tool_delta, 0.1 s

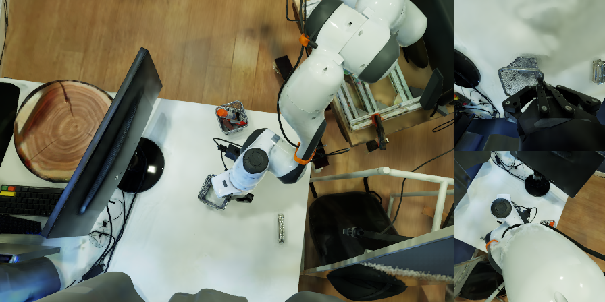R 7 1428 98, -20 96 -21, 90 9 -42, 5. Camera 1529, 0 98 18, 100 0 0

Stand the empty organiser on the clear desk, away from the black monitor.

R506501499502501502495
